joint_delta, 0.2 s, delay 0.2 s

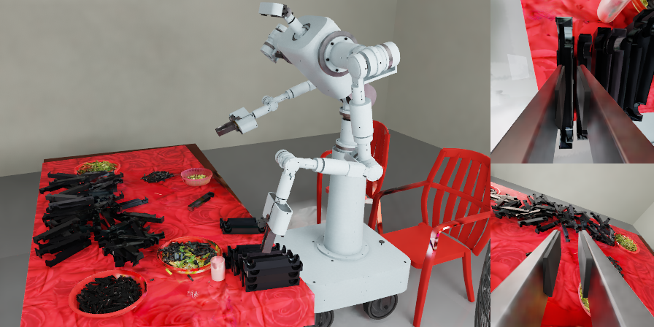R joints 84 -71 -79 -120 11 1 -7, 283 -418 336, 94 0 -35, 10 -95 29, 18. L joints -121 -96 95 -117 5 88 5, 381 413 158, 26 -4 -96, -13 -99 0, 12. Camera 927 1671 964, -33 -88 -34, -94 35 0

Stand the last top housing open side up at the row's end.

R500500500500500500500499 L510510508530500461491499
